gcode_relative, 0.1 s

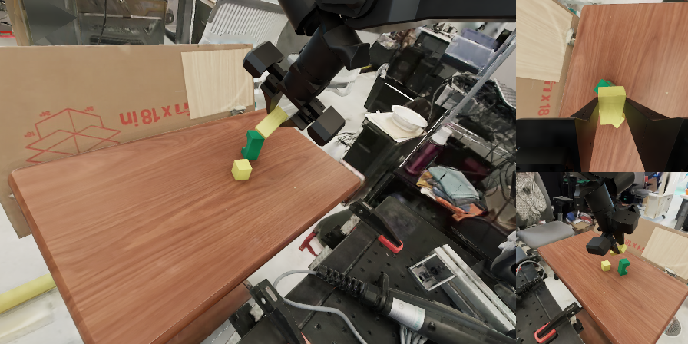R 569 -65 131, 40 -24 -89, -90 -29 -32, 25. Camera 313 308 367, 43 -64 -64, -64 -71 28

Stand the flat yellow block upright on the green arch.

G91 G1 X4.0 Y0.6 Z-0.5 A-2.9 B-1.1 C2.4 S0.0
